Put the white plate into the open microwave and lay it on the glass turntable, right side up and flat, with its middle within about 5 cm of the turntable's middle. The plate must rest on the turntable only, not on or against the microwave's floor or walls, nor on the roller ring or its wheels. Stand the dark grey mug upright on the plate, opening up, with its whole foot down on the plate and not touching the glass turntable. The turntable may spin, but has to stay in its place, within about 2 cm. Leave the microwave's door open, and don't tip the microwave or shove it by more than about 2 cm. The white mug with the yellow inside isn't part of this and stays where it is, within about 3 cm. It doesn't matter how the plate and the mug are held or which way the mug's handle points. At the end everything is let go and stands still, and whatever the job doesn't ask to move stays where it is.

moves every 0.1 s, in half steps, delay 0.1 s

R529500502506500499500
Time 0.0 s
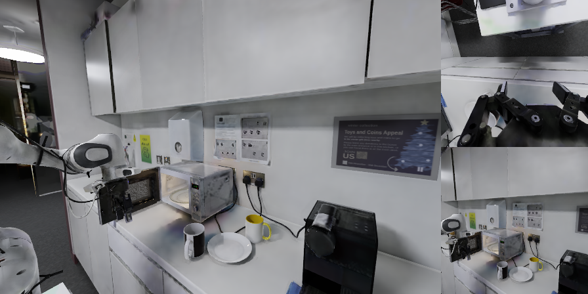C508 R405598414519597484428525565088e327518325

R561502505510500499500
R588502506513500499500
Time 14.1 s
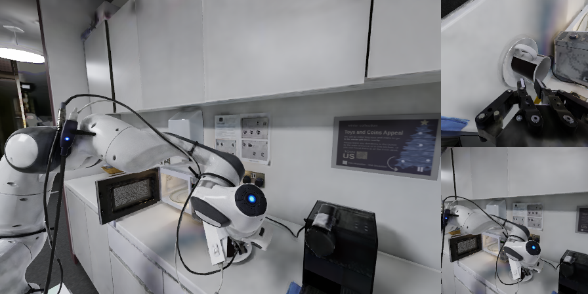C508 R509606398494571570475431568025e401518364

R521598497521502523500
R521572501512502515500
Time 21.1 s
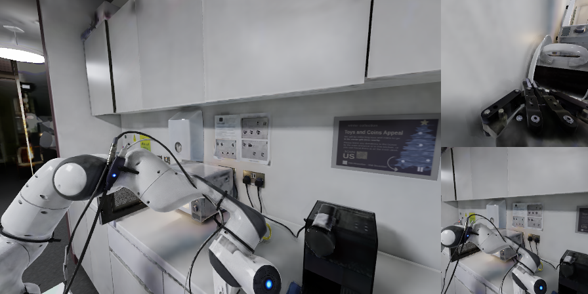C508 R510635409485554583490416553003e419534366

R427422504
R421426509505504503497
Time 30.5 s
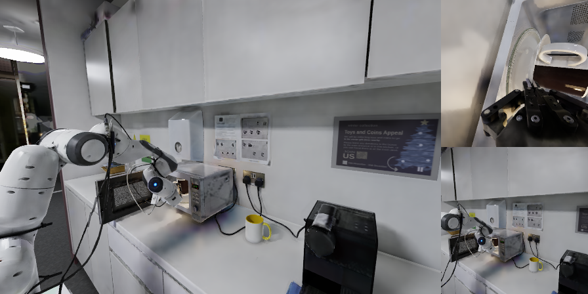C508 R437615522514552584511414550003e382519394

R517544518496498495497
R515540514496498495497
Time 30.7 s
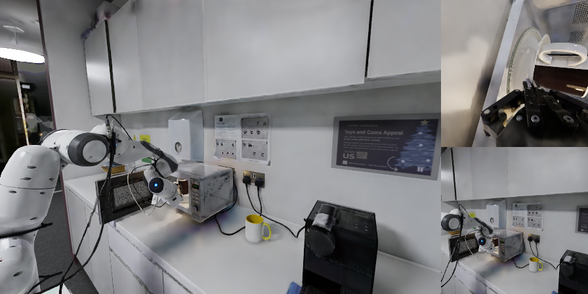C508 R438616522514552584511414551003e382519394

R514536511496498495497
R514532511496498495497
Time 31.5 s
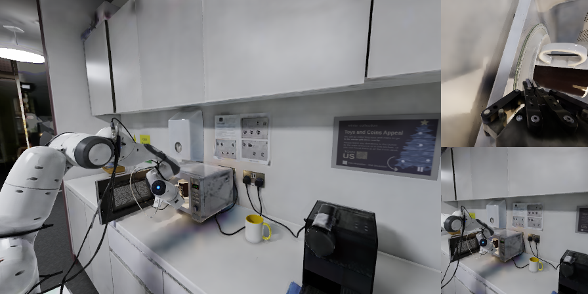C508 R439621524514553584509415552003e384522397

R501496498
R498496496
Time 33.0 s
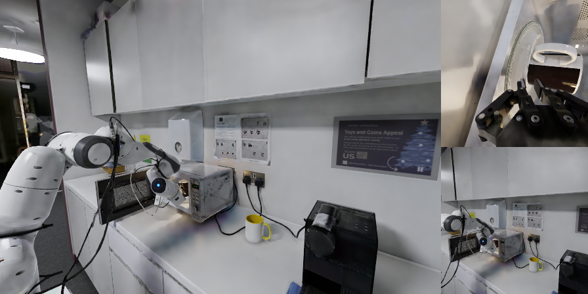C508 R441617525516551584507414551024e384521397

R486514454
R486508439
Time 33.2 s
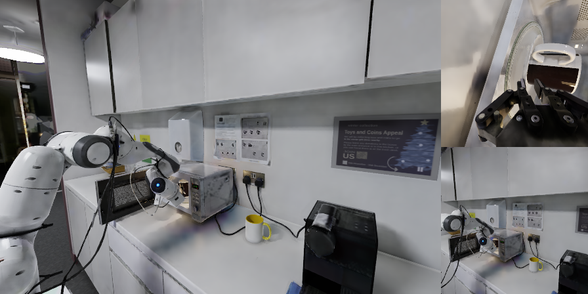C508 R440617524516552584508414551024e383521396

R483494421
R480484407
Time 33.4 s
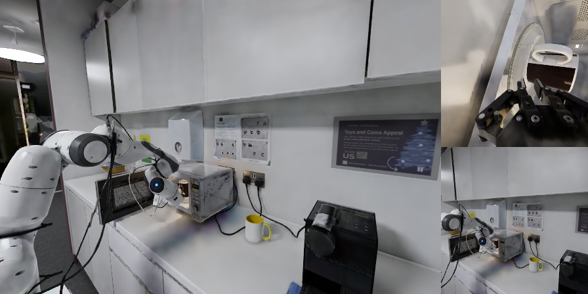C508 R440616521516552584507415552024e382519394

R477484408
R474494410499498506500
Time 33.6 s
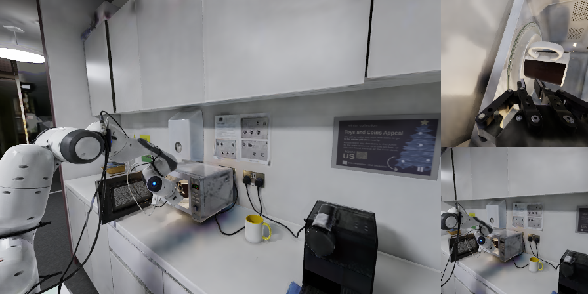C508 R440612516517552584508414551024e379516390

R473504419497496505500
R473514431496494507500
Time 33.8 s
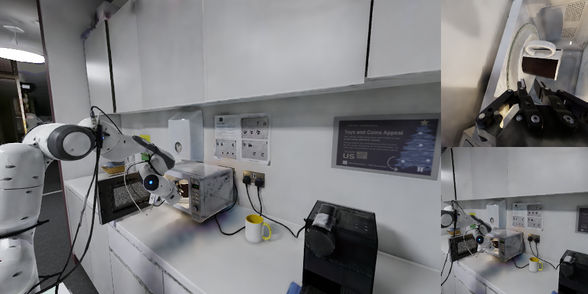C508 R439608511518551584508414550024e376513386

R476520440496494507500
R480524450496494507500
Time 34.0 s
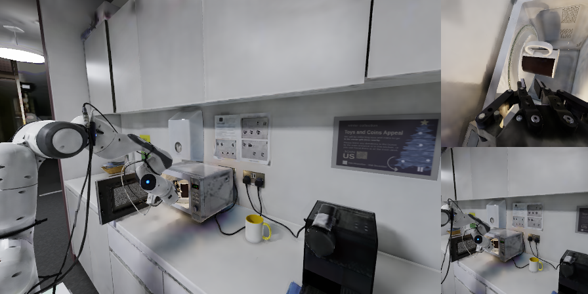C508 R438606507519551584508414550024e373511382

R483526456496494507500
R486528463496494507500
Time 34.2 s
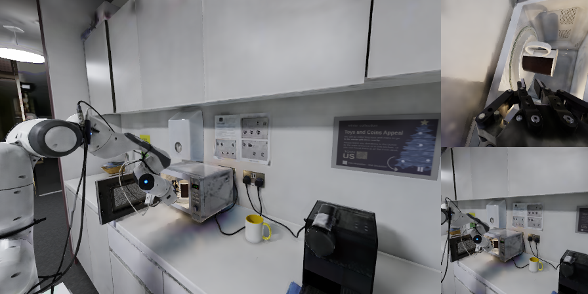C508 R437605504518551584508414550024e371510380

R486528465496494507500
R487528468496494507500
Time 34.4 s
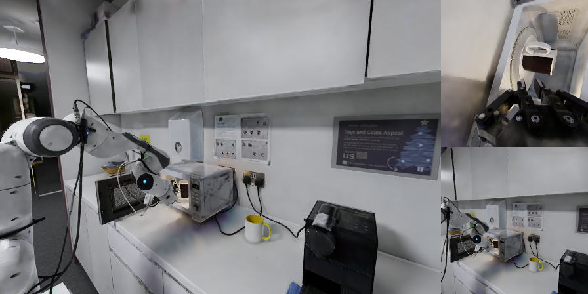C508 R437605503518551584508414550024e370509379

R487528468496494507500
R486530473497494505500
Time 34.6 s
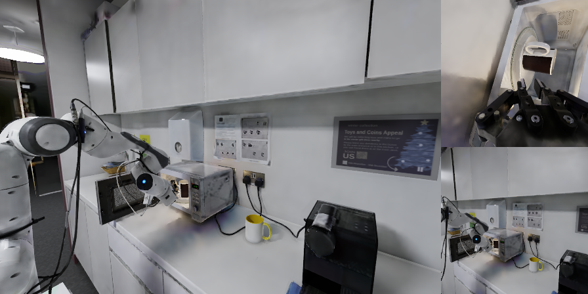C508 R437604501518551584508414550024e369509377

R488532478495494504500
R490534482495494504500
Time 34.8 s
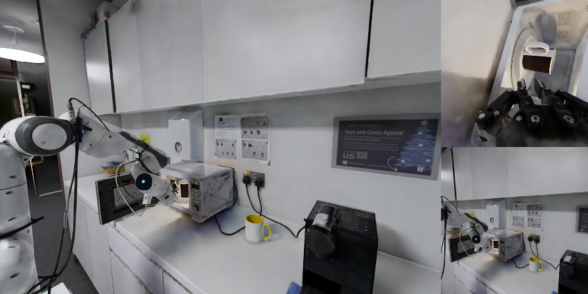C508 R436604500518551584508414550024e369509376

R491536485494494506500
R491538487496494507500
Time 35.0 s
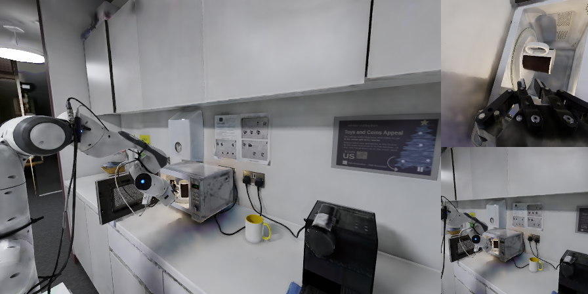C508 R436603500518551584508414550024e368508376

R491538487496494507500
R494532491497496505500
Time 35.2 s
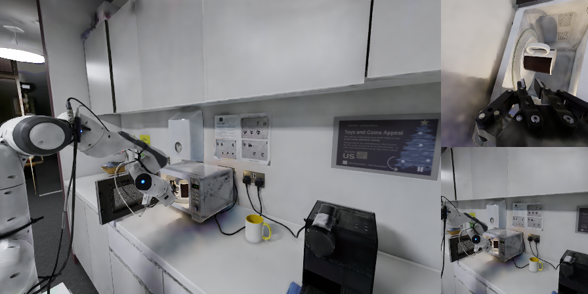C508 R436604499517551584508414551024e368508376

R498524496
R499514502
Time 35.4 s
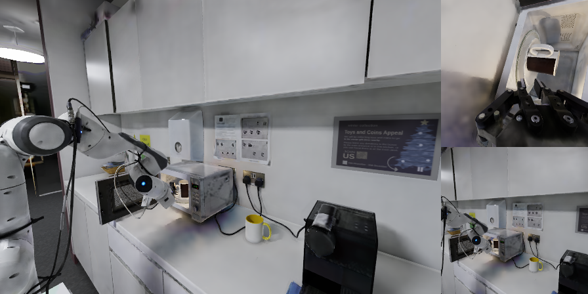C508 R435607498516552584509415552024e368508376

R500508504
R501504506
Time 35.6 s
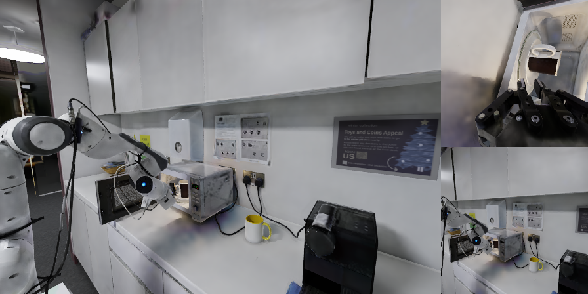C508 R435608497515553584509415552024e369508376

R501502506
R501500506
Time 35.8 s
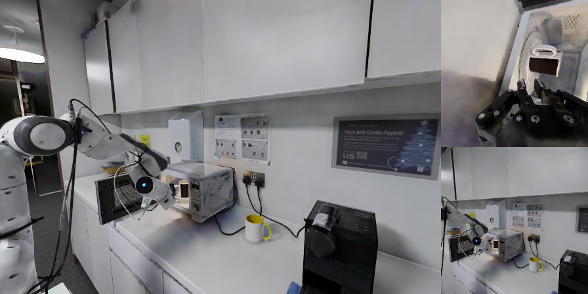C508 R435608498515553584509415552024e369509376

R504498505
R504496505
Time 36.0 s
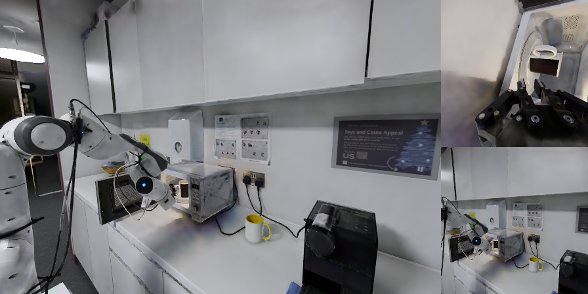C508 R435608498514553584509415552024e369509376

R504496505
R504498505
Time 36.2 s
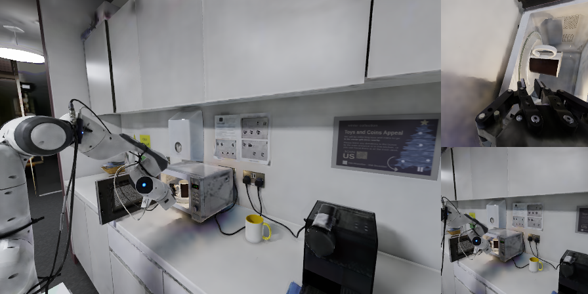C508 R435608498514553584509415552024e369509376

hold
hold
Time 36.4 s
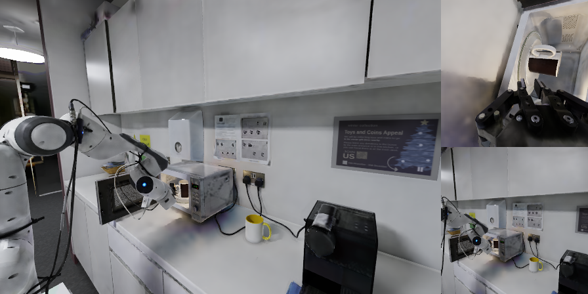C508 R435608498515553584509415552024e369509376

hold
hold
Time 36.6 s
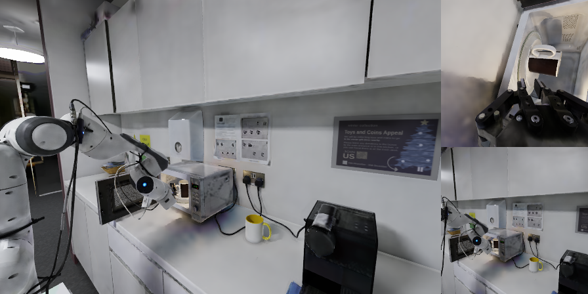C508 R435608498514553584509415552024e369509377

hold
hold
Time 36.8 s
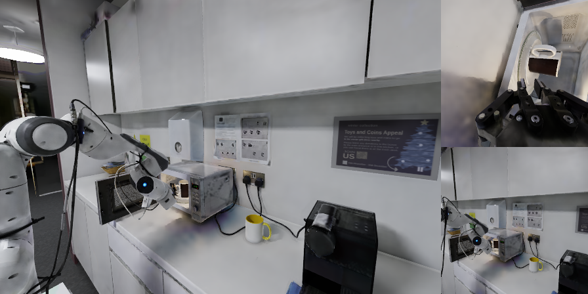C508 R435608499514553584509415552024e369509377

hold
hold
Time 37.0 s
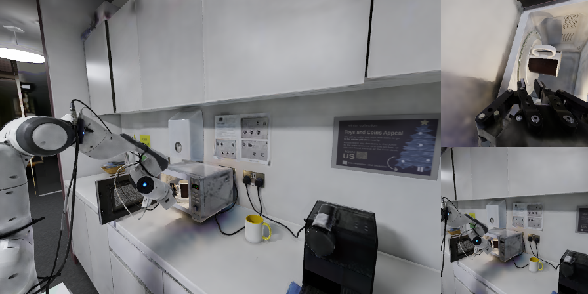C508 R435608499514553584509415552024e369509377

hold
hold
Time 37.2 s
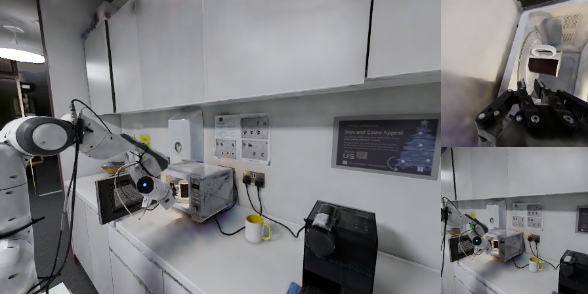C508 R435608499514553584509415552024e369509377

hold
hold
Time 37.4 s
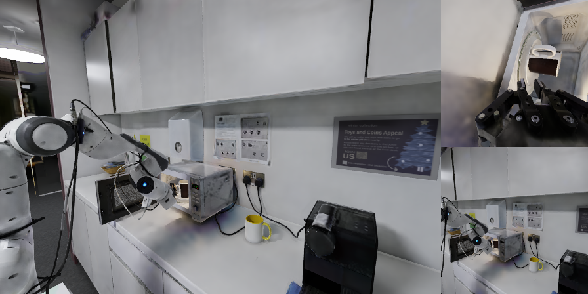C508 R435608499514553584509415552024e369509377

hold
hold
